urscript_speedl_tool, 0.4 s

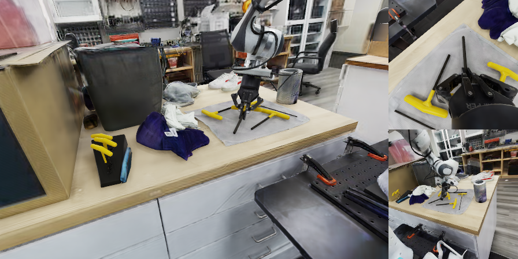R 177 347 747, -27 86 -43, -90 -7 44, 11. Camera 374, -3 47 88, 100 6 0

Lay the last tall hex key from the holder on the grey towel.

speedl(in_tool([0.001, 0.000, -0.002, 0.00, 0.00, 0.00]), a=5)
rq_move(102)
